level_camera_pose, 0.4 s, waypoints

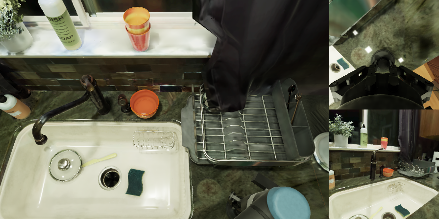R 242 744 16, 0 100 0, 81 0 -59, 33. Camera 823, 0 89 45, 100 1 0
R560686254500600500581500441033

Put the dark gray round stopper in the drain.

R528682262500600500595500470000
